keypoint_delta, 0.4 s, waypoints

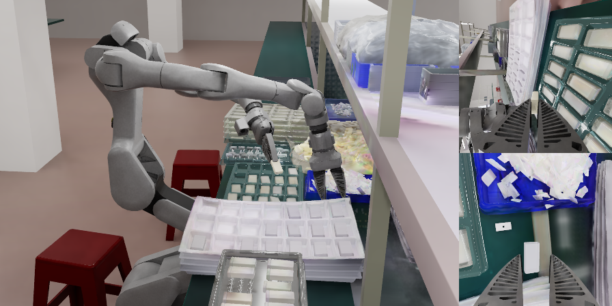R 346 749 1616, 25 97 -5, 95 -26 -20, 54. L 158 675 1774, 24 48 -84, -13 88 46, 12. Camera 808, 0 34 94, 100 0 0

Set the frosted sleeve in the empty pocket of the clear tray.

R501524498493501503501500499 L500500500501492496499508504
